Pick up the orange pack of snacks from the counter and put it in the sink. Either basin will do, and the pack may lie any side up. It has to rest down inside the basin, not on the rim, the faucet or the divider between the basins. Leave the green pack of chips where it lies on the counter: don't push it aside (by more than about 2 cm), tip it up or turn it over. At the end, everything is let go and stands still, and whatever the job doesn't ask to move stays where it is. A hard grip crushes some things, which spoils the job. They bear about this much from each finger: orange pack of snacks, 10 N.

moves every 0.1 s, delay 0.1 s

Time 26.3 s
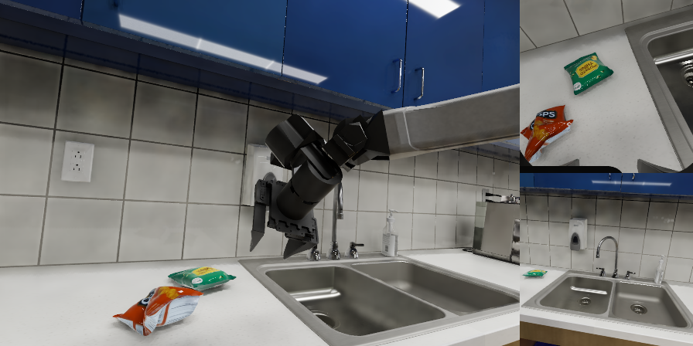C497 R504531368468559574595520526062

R443523487499511508500
R442526488499511508500
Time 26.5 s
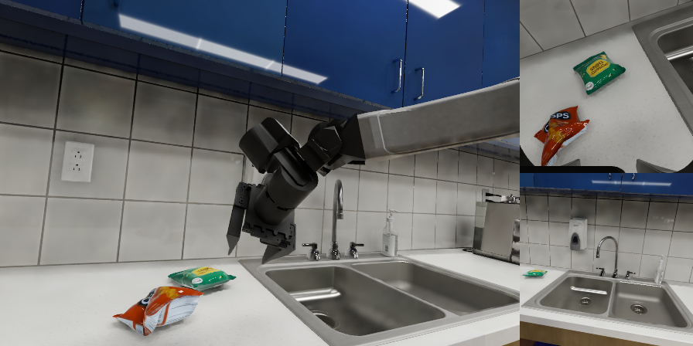C497 R494533365468557575595524523062

R442527488499511509500
R445532491499511508500
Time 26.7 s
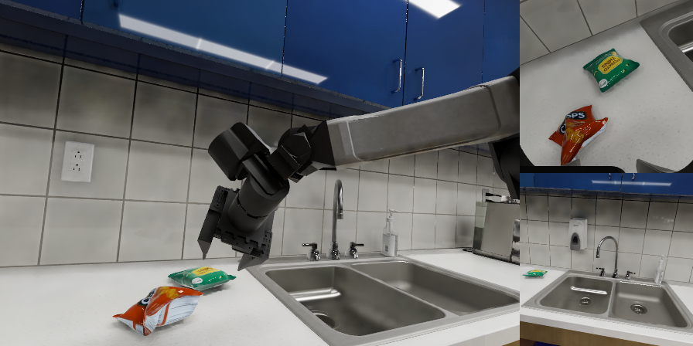C497 R484536363468556576594529519062

R448535493499511507500
R455537497499510505500
